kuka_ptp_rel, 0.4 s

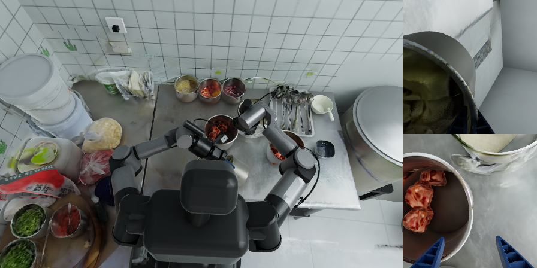R joints -71 -56 51 -85 -71 84 -26, 498 -194 208, 25 7 -97, -32 -94 -15, 55. L joints -63 36 -51 -101 106 55 50, 273 -143 267, -25 -81 -53, -19 -49 85, 5. Camera -102 -18 1311, 46 2 -89, 5 -100 0

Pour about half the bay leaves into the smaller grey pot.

R: GRIP(54.9)
L: PTP_REL {A1 8.74, A2 -0.50, A3 5.11, A4 3.38, A5 7.93, A6 1.53, A7 13.37}
L: GRIP(0.0)
